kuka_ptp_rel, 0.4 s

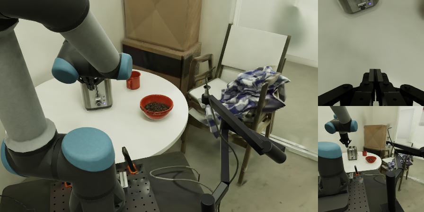R joints -207 -96 141 -158 -84 -3, 447 -43 290, 40 -7 -91, -36 -93 -8, 1. Camera -537 -5 834, 79 -25 -55, -30 -95 1

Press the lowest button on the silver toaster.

PTP_REL {A1 -2.77, A2 29.93, A3 0.25, A4 -40.74, A5 7.17, A6 -10.68}
GRIP(0.4)
